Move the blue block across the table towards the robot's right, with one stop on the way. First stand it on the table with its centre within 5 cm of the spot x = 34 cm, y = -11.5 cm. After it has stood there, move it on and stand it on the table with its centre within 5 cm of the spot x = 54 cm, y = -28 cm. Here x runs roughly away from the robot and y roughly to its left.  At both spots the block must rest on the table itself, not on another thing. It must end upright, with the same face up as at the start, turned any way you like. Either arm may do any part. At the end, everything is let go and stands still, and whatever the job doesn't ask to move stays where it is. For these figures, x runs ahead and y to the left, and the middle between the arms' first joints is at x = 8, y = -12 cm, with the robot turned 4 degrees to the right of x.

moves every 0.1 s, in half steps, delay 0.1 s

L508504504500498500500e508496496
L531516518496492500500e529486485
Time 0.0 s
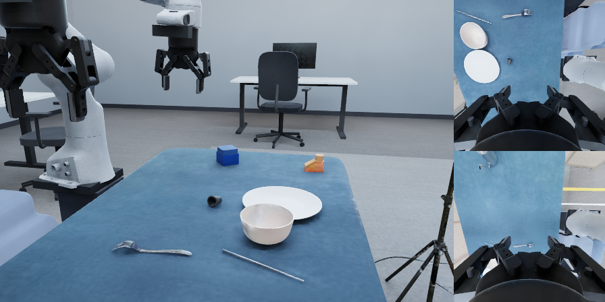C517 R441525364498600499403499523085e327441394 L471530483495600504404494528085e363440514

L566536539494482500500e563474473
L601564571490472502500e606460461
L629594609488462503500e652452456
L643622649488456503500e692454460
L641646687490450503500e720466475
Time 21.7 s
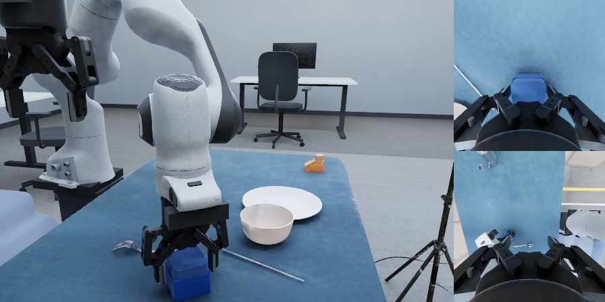C517 R441525364498600499403499523085e327441394 L483597380500600500408500460085e443462465

L498428506
L498388506
L496358506
L496344510
L493342512
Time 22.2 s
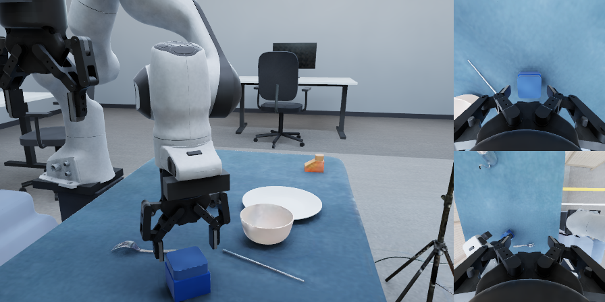C517 R441525364498600499403499523085e327441394 L484582379501600501408501461085e439456468

L491392514
L491442514
L490486509
L490510509500498506500
L490516507498498508500
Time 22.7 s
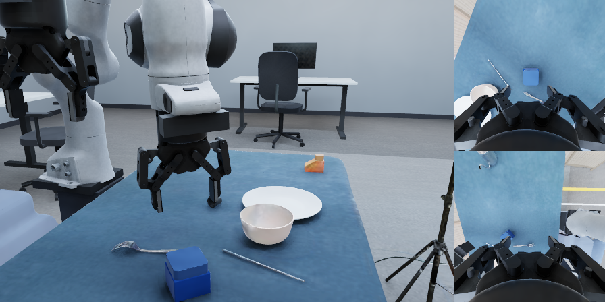C517 R441525364498600499403499523085e327441394 L484564380502600501408503461085e431448474

L494512504
L498504498
L500500494
L500500490
L500500492
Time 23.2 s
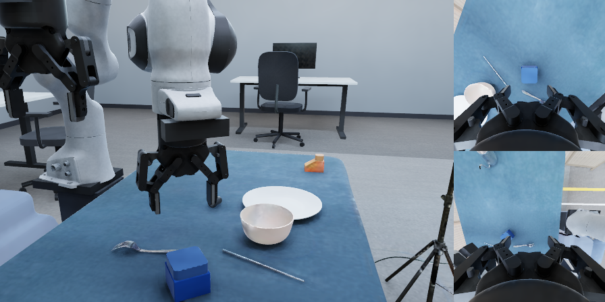C517 R441525364498600499403499523085e327441394 L483566382499600501408499460085e432448474

L502500494
L502500496
hold
hold
hold
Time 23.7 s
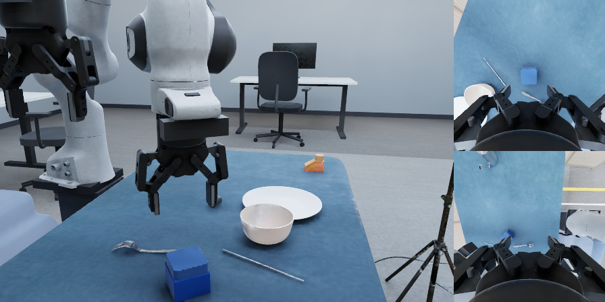C517 R441525364498600499403499523085e327441394 L483566381499600500408499461085e432448474

hold
hold
hold
hold
hold
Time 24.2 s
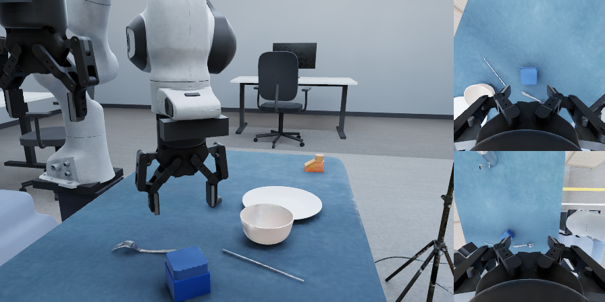C517 R441525364498600499403499523085e327441394 L483566381499600500408499461085e432448474

hold
hold
hold
hold
hold
